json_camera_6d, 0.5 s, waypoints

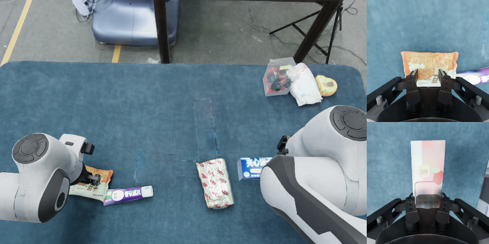R 266 129 716, -1 39 92, 1 92 -39, 46. L -306 183 823, -1 40 92, 98 18 -7, 45. Camera 867, 1 -39 -92
{"right": {"position": [0.266, 0.129, 0.716], "rotation": [1.000, -0.004, 0.009, 0.007, 0.920, -0.393], "gripper": 0.046}, "left": {"position": [-0.306, 0.183, 0.823], "rotation": [0.195, -0.899, 0.393, 0.981, 0.180, -0.073], "gripper": 0.045}}

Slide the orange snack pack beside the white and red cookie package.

{"right": {"position": [0.266, 0.129, 0.717], "rotation": [1.000, -0.004, 0.009, 0.008, 0.920, -0.393], "gripper": 0.006}, "left": {"position": [-0.305, 0.183, 0.830], "rotation": [0.238, -0.891, 0.387, 0.971, 0.221, -0.090], "gripper": 0.045}}
